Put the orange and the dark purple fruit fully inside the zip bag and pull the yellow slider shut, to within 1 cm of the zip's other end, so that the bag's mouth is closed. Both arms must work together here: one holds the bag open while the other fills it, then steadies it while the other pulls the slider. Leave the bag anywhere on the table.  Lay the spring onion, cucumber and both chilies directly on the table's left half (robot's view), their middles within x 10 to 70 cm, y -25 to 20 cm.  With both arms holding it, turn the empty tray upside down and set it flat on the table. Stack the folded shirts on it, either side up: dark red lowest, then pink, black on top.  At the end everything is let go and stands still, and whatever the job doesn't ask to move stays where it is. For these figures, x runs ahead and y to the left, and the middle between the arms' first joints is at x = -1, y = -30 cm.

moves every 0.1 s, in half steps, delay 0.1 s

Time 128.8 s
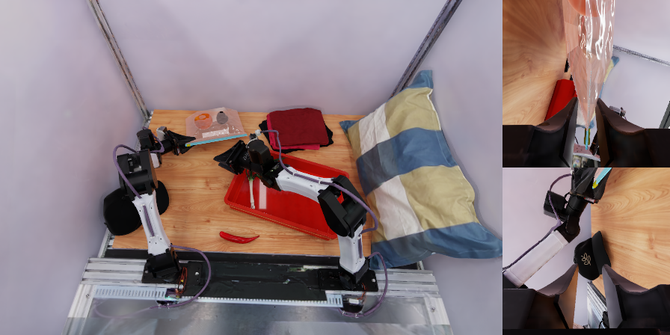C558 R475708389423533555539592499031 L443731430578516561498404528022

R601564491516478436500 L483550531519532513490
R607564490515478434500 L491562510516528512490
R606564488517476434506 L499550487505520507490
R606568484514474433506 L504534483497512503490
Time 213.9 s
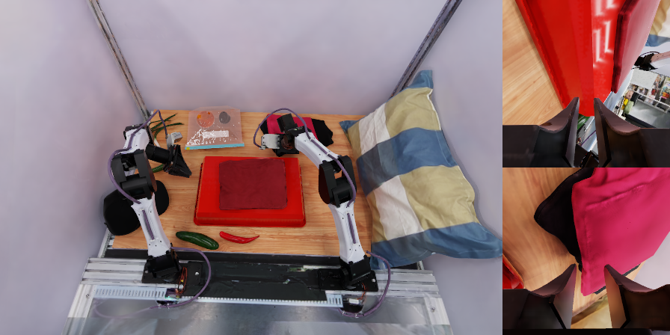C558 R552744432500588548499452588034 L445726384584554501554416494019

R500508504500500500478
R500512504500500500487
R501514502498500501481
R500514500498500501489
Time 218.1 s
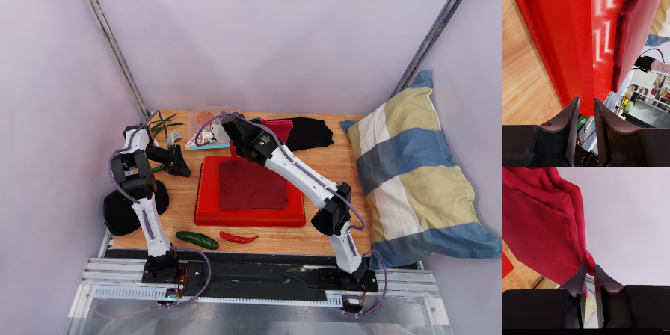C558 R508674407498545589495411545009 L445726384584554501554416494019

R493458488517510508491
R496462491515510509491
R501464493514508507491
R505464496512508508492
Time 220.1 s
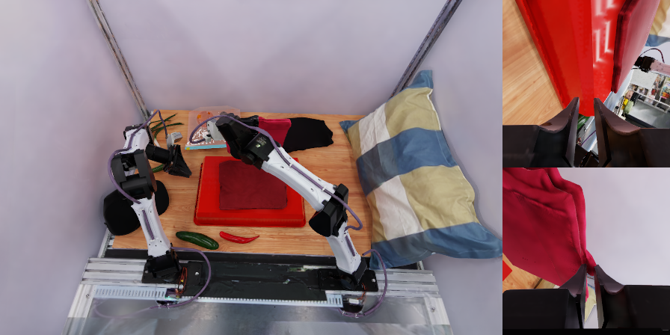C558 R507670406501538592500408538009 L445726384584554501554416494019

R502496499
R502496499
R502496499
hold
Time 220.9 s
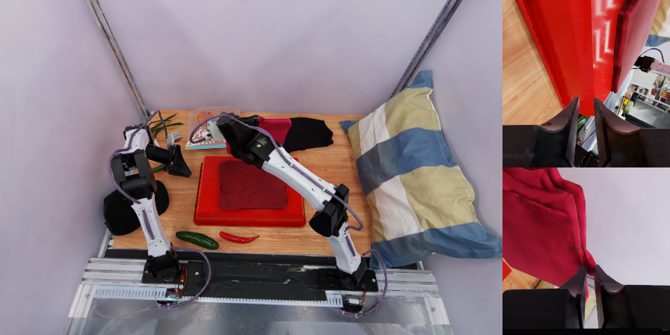C558 R507669405501538593501407538009 L445726384584554501554416494019

hold
hold
hold
hold
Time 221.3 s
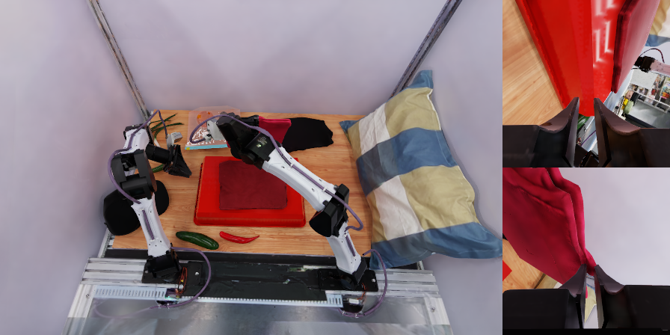C558 R507669405501538592500408538009 L445726384584554501554416494019

hold
hold
hold
hold
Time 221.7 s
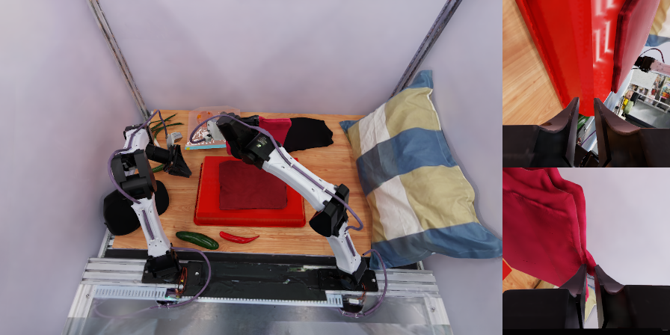C558 R507669405501538592500408538009 L445726384584554501554416494019

hold
hold
hold
hold
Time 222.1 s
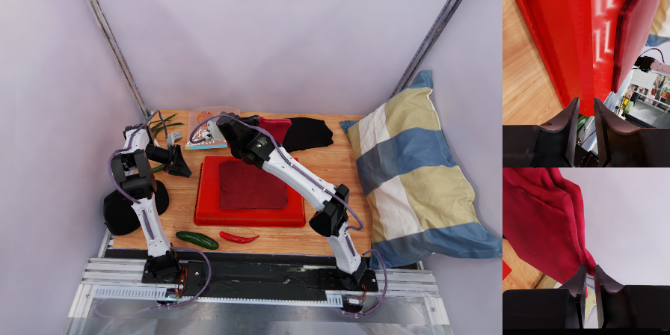C558 R507669405501538592500408538009 L445726384584554501554416494019

hold
hold
hold
hold
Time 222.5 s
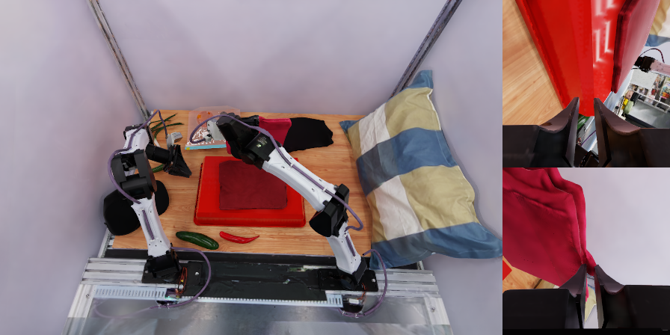C558 R507669405501538592500408538009 L445726384584554501554416494019

hold
hold
hold
hold
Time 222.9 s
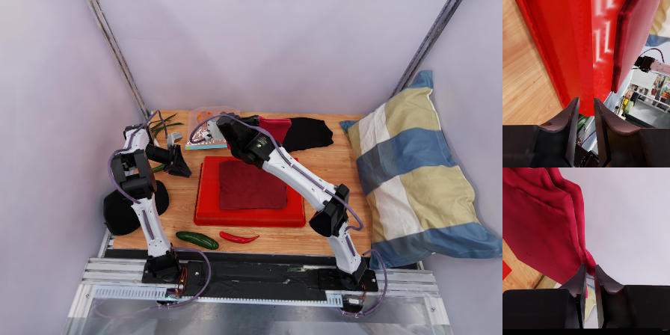C558 R507669405501538592500408538009 L445726384584554501554416494019

hold
hold
hold
hold
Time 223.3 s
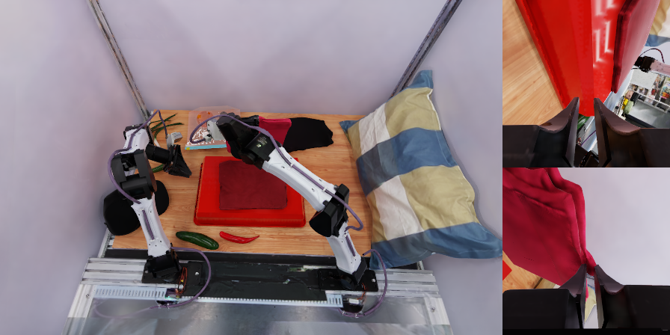C558 R507669405501538592500408538009 L445726384584554501554416494019

hold
hold
hold
hold
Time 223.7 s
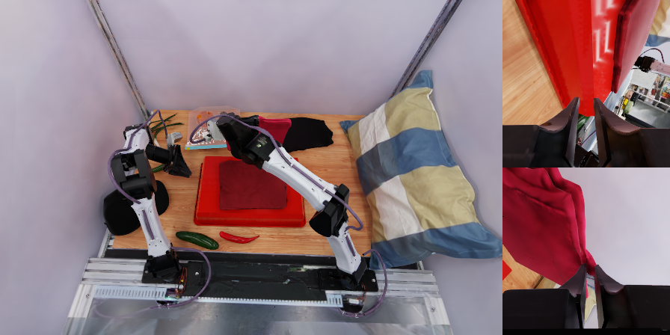C558 R507669405501538592500408538009 L445726384584554501554416494019

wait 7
R500524480489500500492
R500546461478500499492
R499564439467498499492
R497574418461498500492
R495562424465498500492
R498556416465498500492
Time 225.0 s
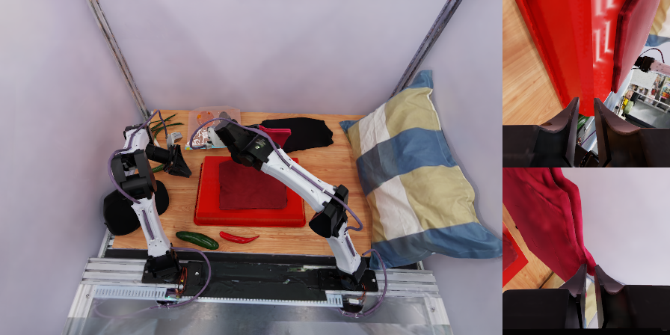C558 R507677399501549587500413549009 L445726384584554501554416494019

R503554413463500501492
R507550416465500500492
R507558412464500498492
R505568408466500497492
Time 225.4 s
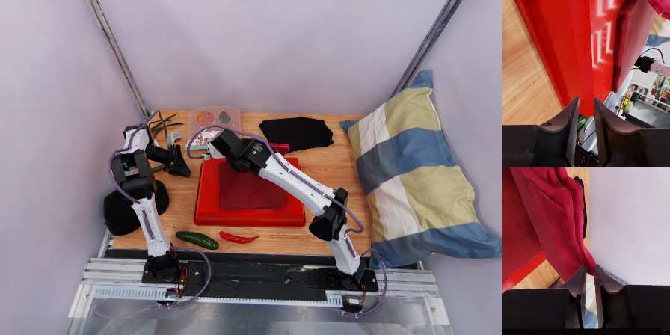C558 R506682389499561579501421561009 L445726384584554501554416494019

R508570414467500495492
R509584411468500492492
R508590414471502493492
R508590420474502492492
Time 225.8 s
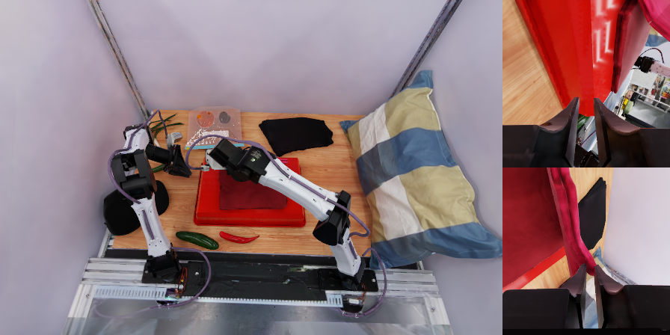C558 R505688379497569572502428569009 L445726384584554501554416494019

R507590422475502493492
R506590425478502494492
R507584431479502496492
R505590432481502495492
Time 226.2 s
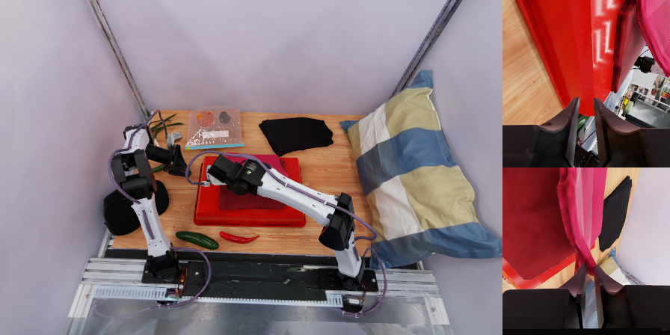C558 R506699369499576565501435576009 L445726384584554501554416494019

R503594433483502496492
R505584441485502496492
R505590441485502496492
R505592443483502496492
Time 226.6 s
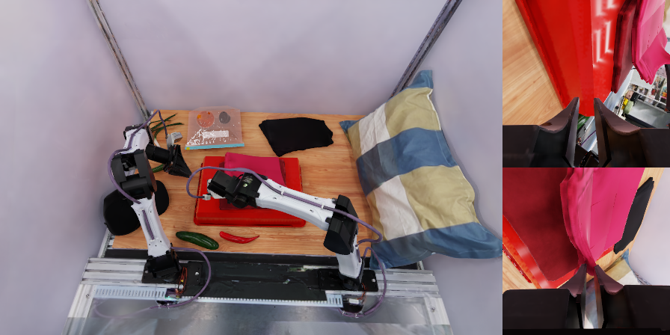C558 R506709362499579561501439579009 L445726384584554501554416494019

R508580453485502496492
R508582453478500494492
R508582455473500494492
R510574458477500493492
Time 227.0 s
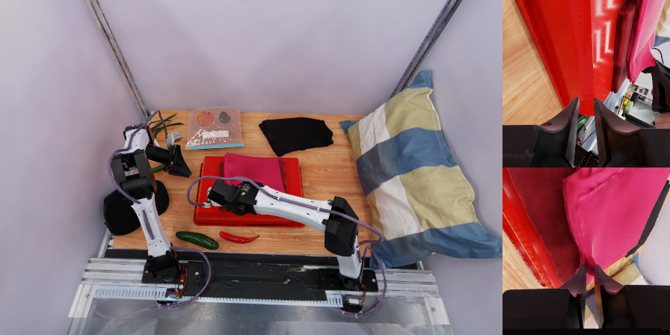C558 R505716357498582557502443582009 L445726384584554501554416494019

R513564464481500491492
R515552469484500489528
R516548471486500489528
R517548473486500489525
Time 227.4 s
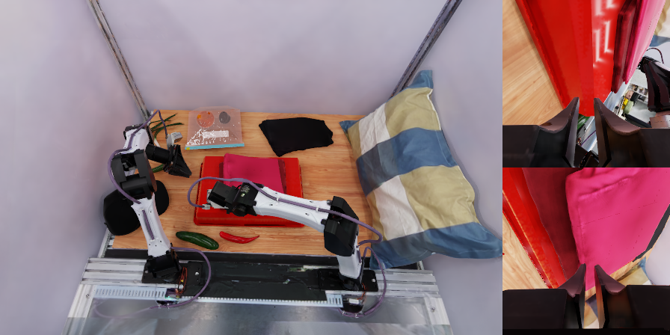C558 R504719356496584554503446584022 L445726384584554501554416494019

R519548474487500486500
R518542477490500487500
R515530485493500490500
R511522491496500491500
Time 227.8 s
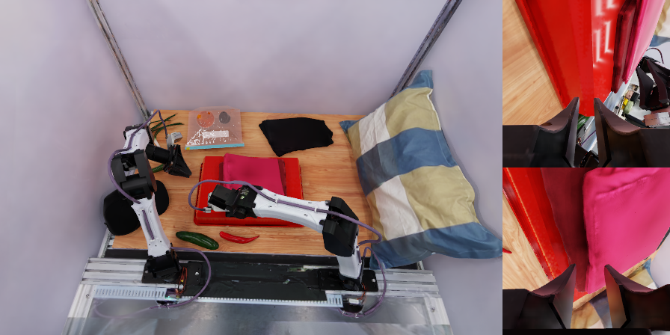C558 R505722353497586551502449586035 L445726384584554501554416494019

R509494476497500493500
R506470460498500495500
R508426468
R506384489
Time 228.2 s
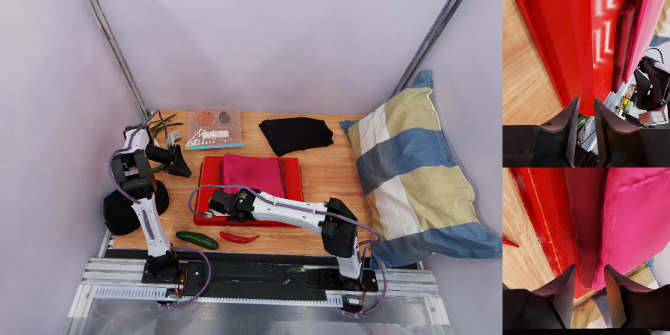C558 R506724349501587549500451587035 L445726384584554501554416494019

R521388532
R544418559503500501500
R570456574499496494500
R574468583502492495500
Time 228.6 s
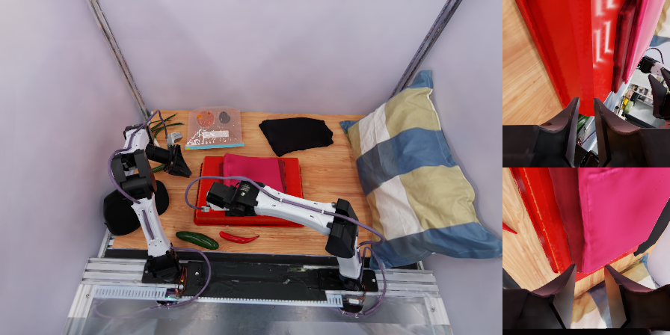C558 R507712351499587549502451587035 L445726384584554501554416494019

R569470581502488499500
R558470582503486503500
R530470563505486507500
R526474565508486508500
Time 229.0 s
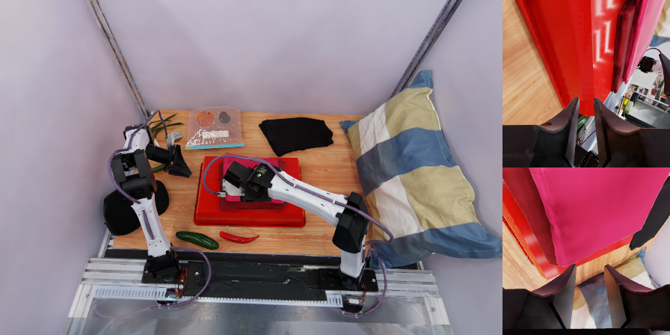C558 R519711363503589546500454589035 L445726384584554501554416494019

R532476569507484506500
R542476580507484506500
R534470568508488508500
R533470571510488507500
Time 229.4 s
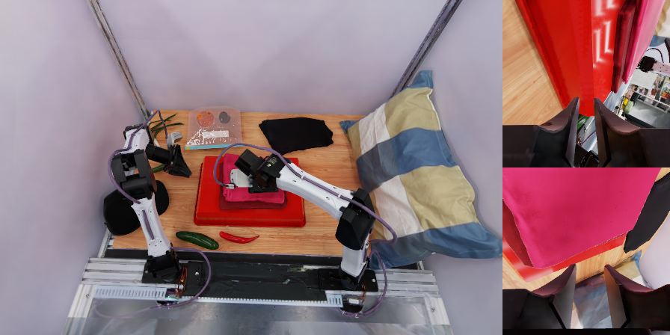C558 R525712372502589545497455589035 L445726384584554501554416494019

R533470571510486507500
R539472579510484507500
R533472566510488507500
R537472569510488507500
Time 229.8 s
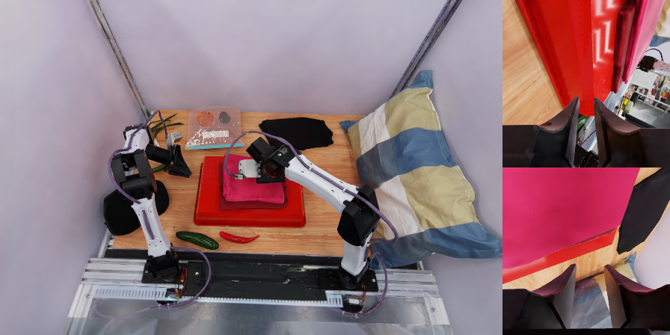C558 R532712381500589545495455589035 L445726384584554501554416494019

R535472570509486505500
R540474581509484505500
R533472571509488505500
R532472578511488506500
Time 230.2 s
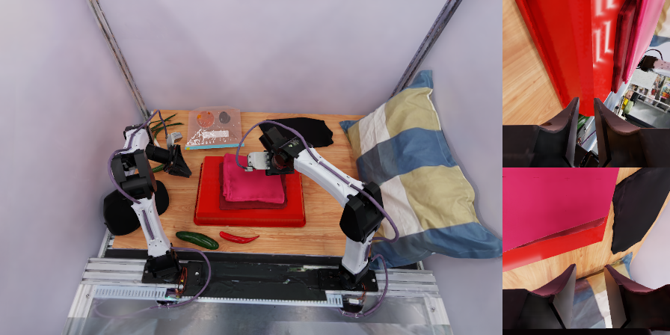C558 R539712389499590544493456589035 L445726384584554501554416494019

R526474585511486506500
R529476596511484506500
R523478582511488504500
R530478583511488504500
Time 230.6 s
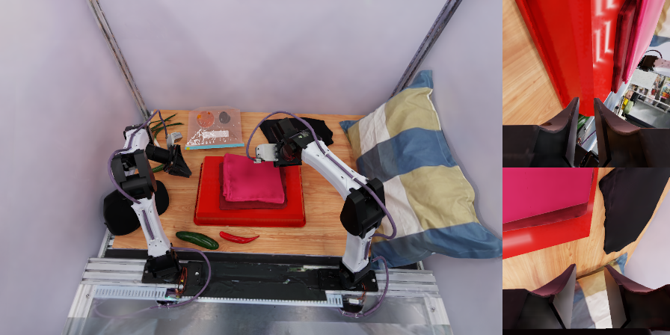C558 R546712398497590544491456589035 L445726384584554501554416494019

R530476583511486504500
R535476594511484504500
R530476578511488504500
R534492577510488502500
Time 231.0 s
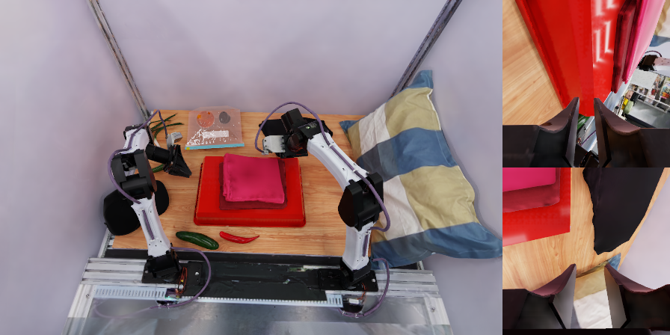C558 R552712408495589545489455589035 L445726384584554501554416494019

R530504574510486502500
R531514585510482502500
R523504573511486504500
R524516568512488503500
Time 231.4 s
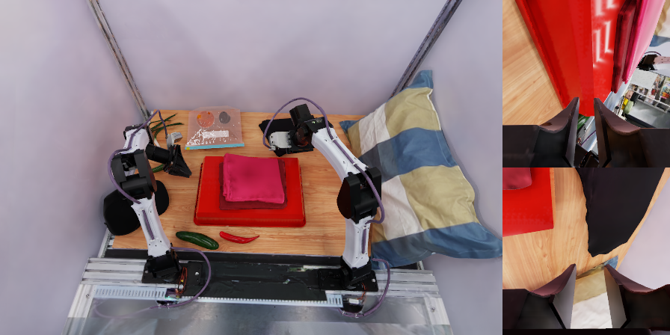C558 R557717415494590543486457589035 L445726384584554501554416494019

R514524562514486502500
R511540565515484504500
R509540551510486502500
R513558545507488501500
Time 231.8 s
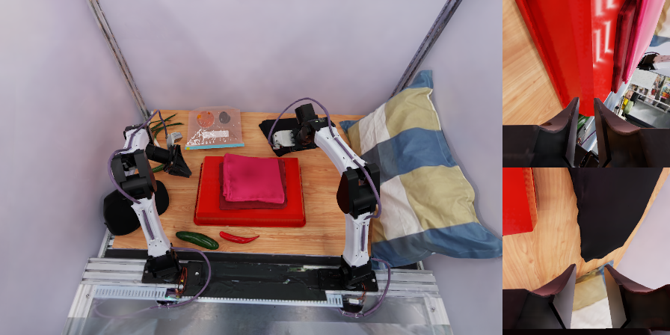C558 R560722421492589544483455588035 L445726384584554501554416494019

R514562542509490500500
R512570543510490502500
R510556537510490502500
R510548542510490502500
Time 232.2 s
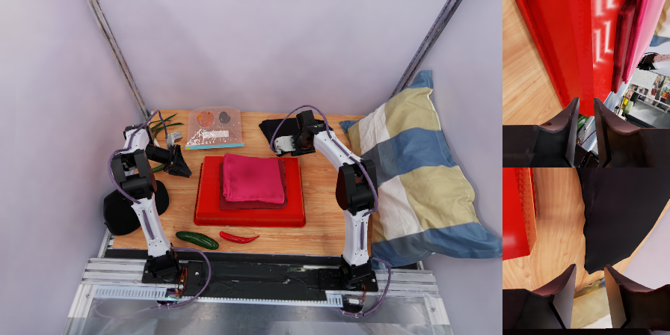C558 R562734424491590543481456588035 L445726384584554501554416494019

R508536542512492503500
R505530546512492503500
R505526537510494502500
R505522535508494503500
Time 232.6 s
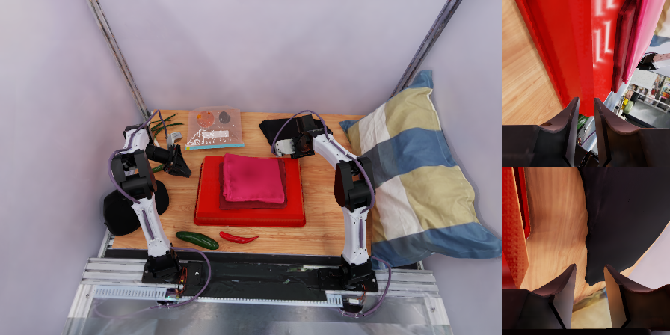C558 R563741427490589544479455587035 L445726384584554501554416494019

R506518533507494501500
R506520533504494500500
R507520532504496500500
R509524531
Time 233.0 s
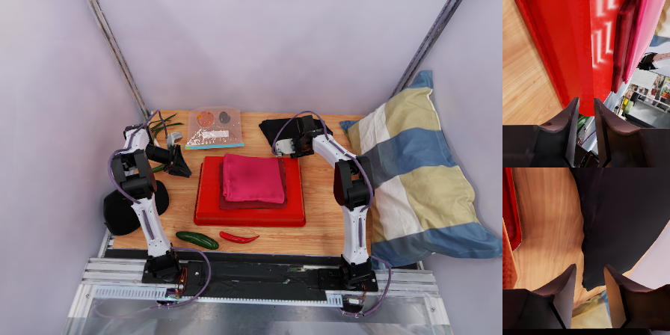C558 R562742429488588546479453586035 L445726384584554501554416494019

R509520526
R507514525
R508512527
R506506524504496498500
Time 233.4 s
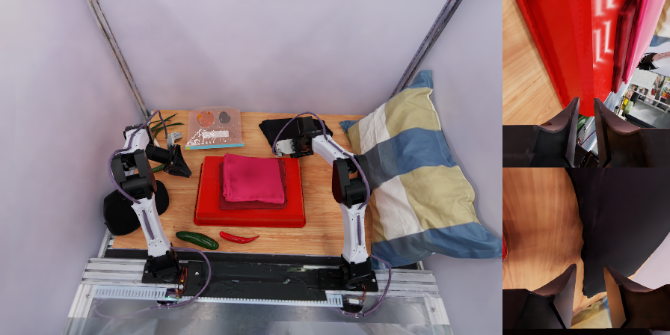C558 R563746432488588545480453586035 L445726384584554501554416494019

R507506521
R508502518503496497500
R508502518
R510498518504496498500
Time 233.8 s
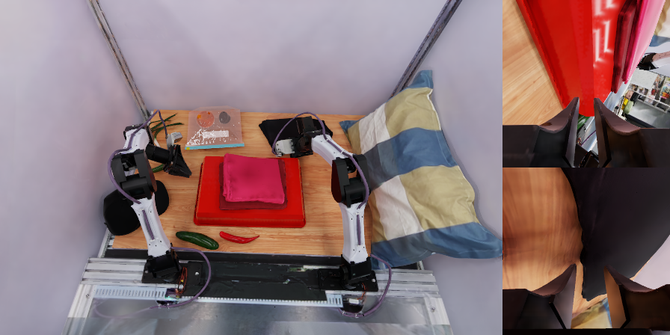C558 R563748432488588545480453586035 L445726384584554501554416494019

R510494518505496498500
R506492515
R504492514
R503490512
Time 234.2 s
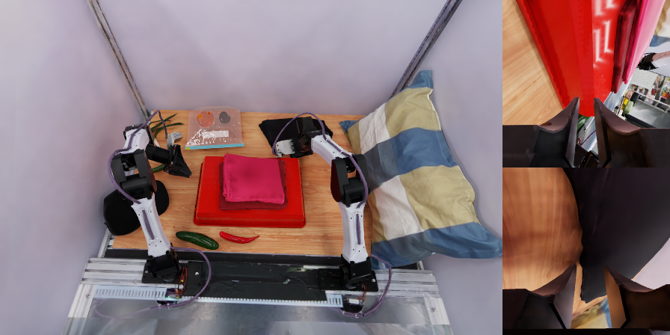C558 R563748433488588545478453586035 L445726384584554501554416494019

R502490510
R501490506
R498492505
R498492505
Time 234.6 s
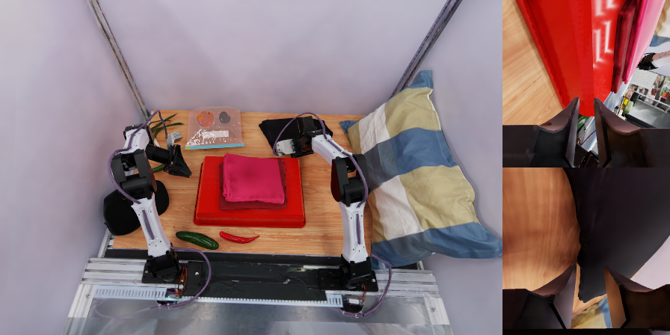C558 R564748434488588546477453585035 L445726384584554501554416494019

R497492503
R497494503
R499494503
R498494501
R498496501
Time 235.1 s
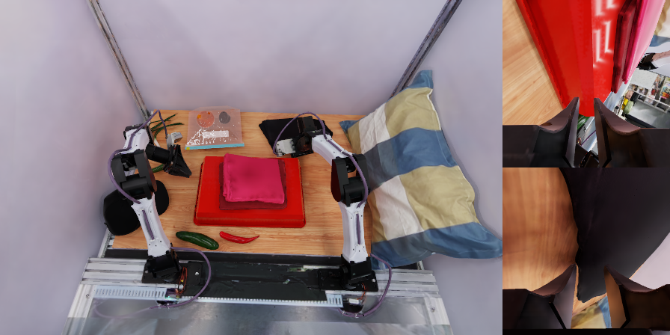C558 R564748434488588546477452585035 L445726384584554501554416494019

R498496501
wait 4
R499500503500502500486
R500506504500502500486
R500510504498502501478
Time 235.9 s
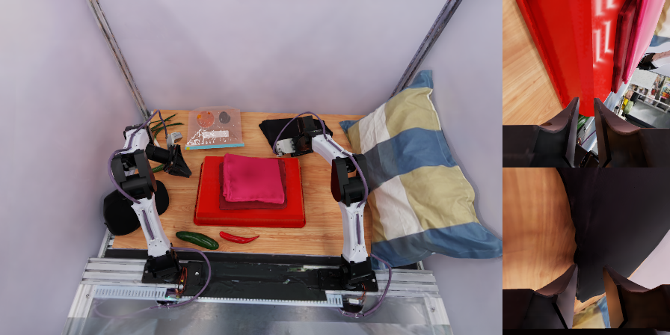C558 R564747435488587547477451584027 L445726384584554501554416494019

R503516501497502499487
R501520497497502499481
R502524495496502500489
R502524495
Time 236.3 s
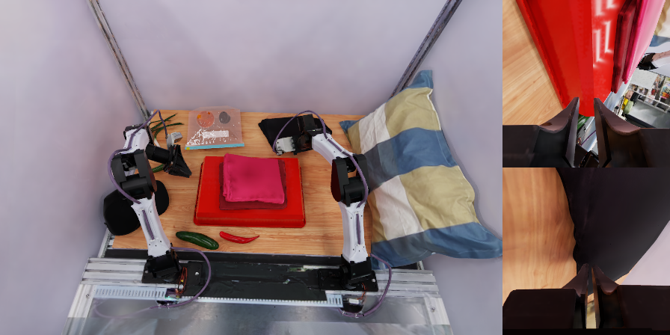C558 R563746436487587548477450584002 L445726384584554501554416494019

R504524494
R501526493
R502524495
R503490492500500500500
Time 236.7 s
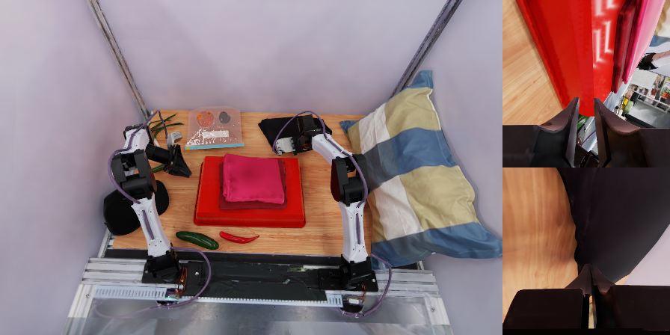C558 R563747436487587548478451584000 L445726384584554501554416494019

R503454492504500500500
R499408487512500503500
R496366482517500504500
R497326477522500506500
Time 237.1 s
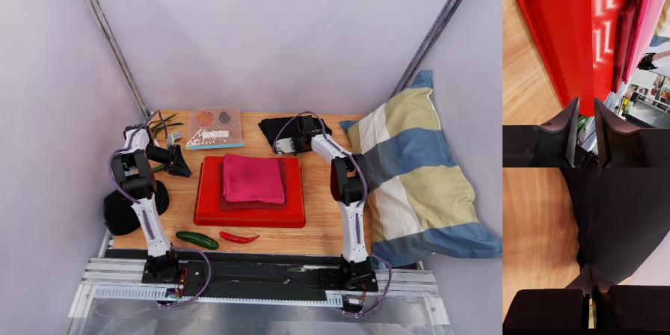C558 R564746435487587548478450584000 L445726384584554501554416494019

R498350481519500505500
R496356476518500505500
R491370469514498502500
R484364463514498502500
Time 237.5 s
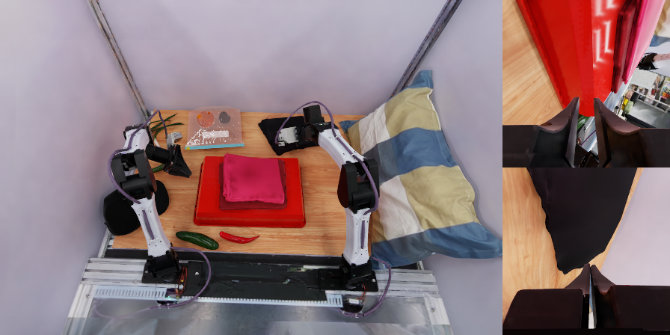C558 R564725436485580558480440578000 L445726384584554501554416494019

R472336462522498506500
R474356470522498506500
R470344472525498507500
R465346470527500506500
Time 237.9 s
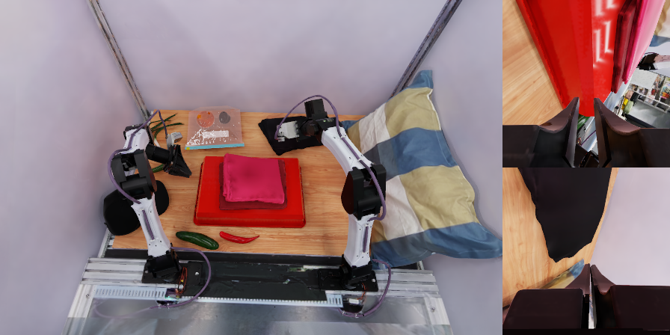C558 R561710432483576563481435573000 L445726384584554501554416494019

R456342465527500508500
R438340453532502508500
R453372457525502507500
R449378455527506506500
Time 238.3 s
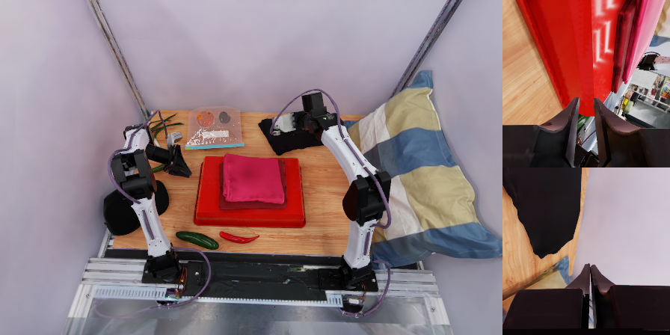C558 R553693430481568571482427566000 L445726384584554501554416494019

R449398455524512505500
R441406451524518505500
R442412453522516506500
R444410452525518507500
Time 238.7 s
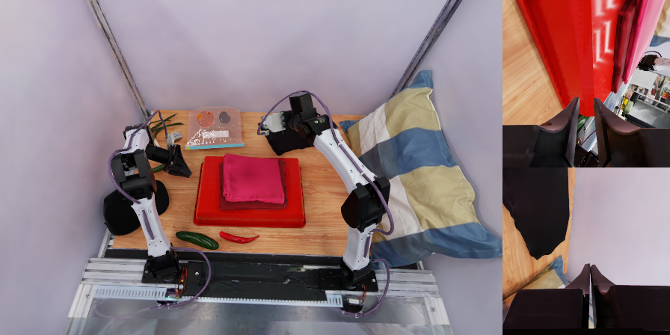C558 R543686424483563576484422561000 L445726384584554501554416494019

R451412454527520506500
R461418456525520507500
R451416454526520508500
R448414455528520509500
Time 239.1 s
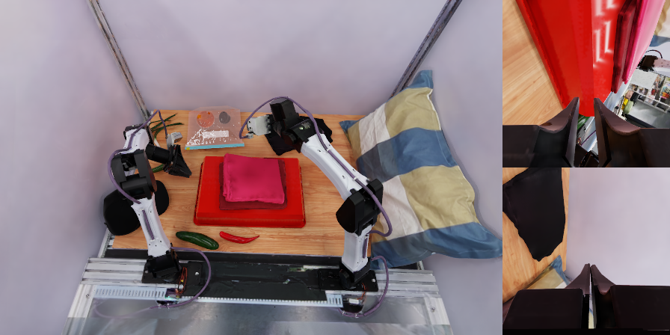C558 R533681419487558580487419557000 L445726384584554501554416494019

R456420460526520508500
R449434459523520507500
R452450464519522505500
R455464467516522502500
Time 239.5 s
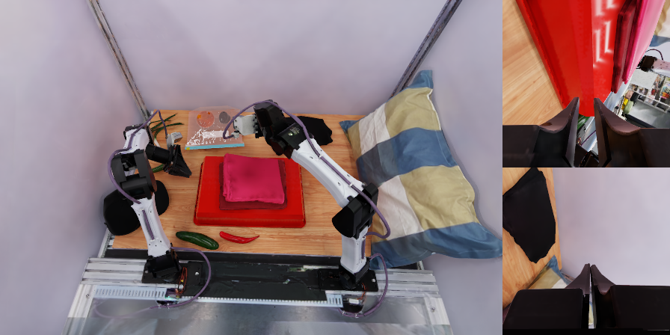C558 R523671413489548587494412548000 L445726384584554501554416494019

R473480475511518500500
R484484474508516499500
R492480477508514499500
R489474479509514500500
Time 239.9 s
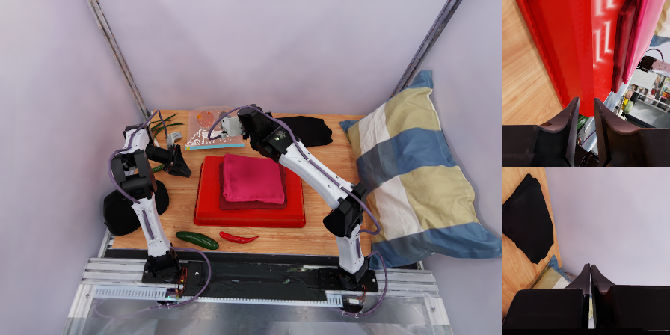C558 R516669410494544590497410543000 L445726384584554501554416494019

R481478478508510499500
R484482479505510498500
R489486481505508498500
R492486482504508498500
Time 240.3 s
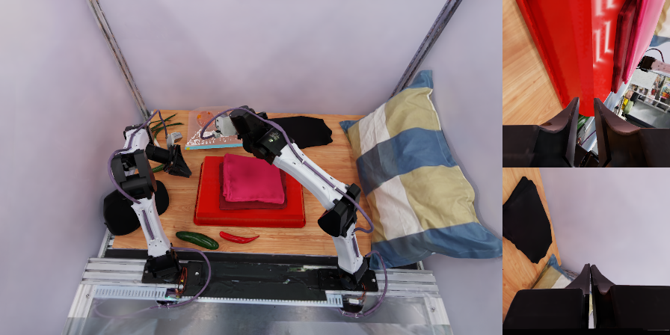C558 R512667408497540591499409540000 L445726384584554501554416494019

R494486481504508498500
R492484482504508498500
R495488483504506498500
R500492485503506497500
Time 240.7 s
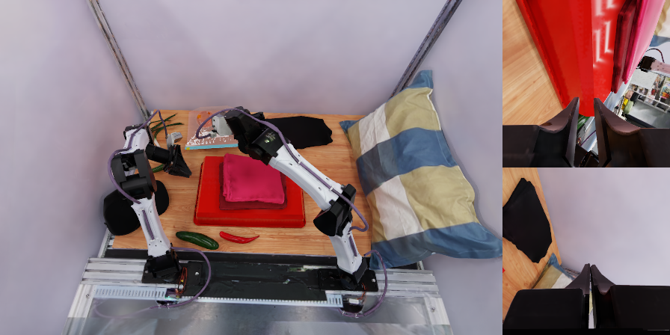C558 R510666407498539592501408539000 L445726384584554501554416494019

R505492487503504497500
R507492490
R505494491
R504494489
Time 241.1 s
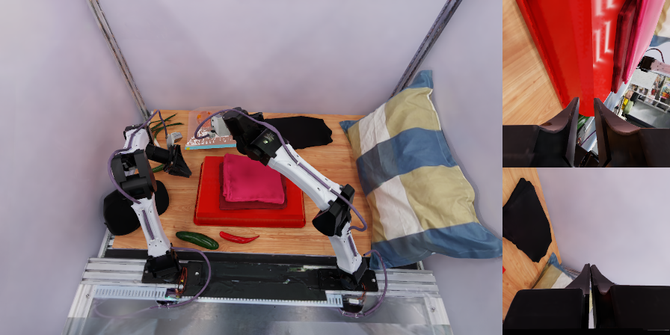C558 R510665406499539592501408539000 L445726384584554501554416494019

R504494489
R503496492
R504496494
R505496498
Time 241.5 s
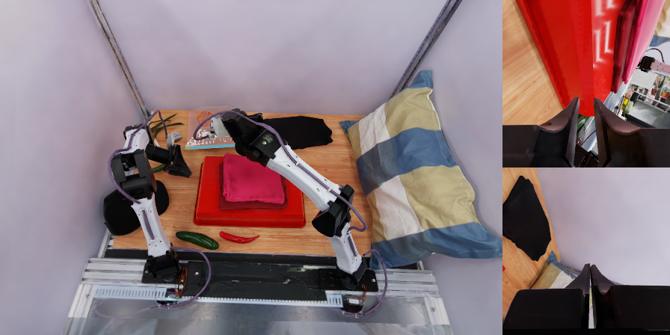C558 R510666406500538592500408538000 L445726384584554501554416494019

R505492498
R505492498
R505490498
R504488498
